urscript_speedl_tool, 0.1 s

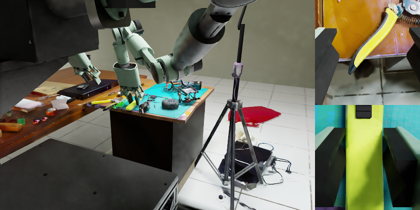R -103 396 1106, 14 91 39, 94 0 -34, 24. L -285 304 1117, 28 82 50, 87 0 -49, 46. Camera 422, 0 35 94, 100 0 0

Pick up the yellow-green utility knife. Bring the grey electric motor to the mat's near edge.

speedl(in_tool([-0.017, -0.012, 0.014, 0.00, 0.00, 0.00]), a=5) # right
rq_move(255) # right
speedl(in_tool([0.009, -0.011, 0.007, -0.02, 0.01, 0.05]), a=5) # left
rq_move(92) # left
